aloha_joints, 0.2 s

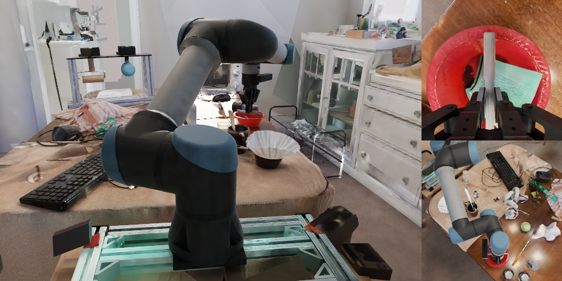R joints -207 -28 38 -100 -90 109, 826 -276 70, 0 1 -100, -69 73 1, 10. Camera -559 56 440, 93 -11 -34, -12 -99 0
[-3.621, -0.492, 0.661, -1.737, -1.563, 1.905, 0.11]

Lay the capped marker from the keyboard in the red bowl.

[-3.621, -0.492, 0.661, -1.739, -1.563, 1.905, 0.36]
